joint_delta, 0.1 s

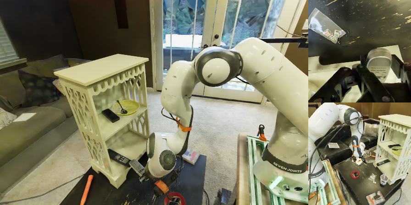R joints 7 53 7 -113 -116 154 145, 544 142 193, 46 -20 -87, 36 93 -3, 40. Camera 250 559 968, 40 -76 -52, -90 -44 -4

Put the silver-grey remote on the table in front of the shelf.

R474569525545436478545460
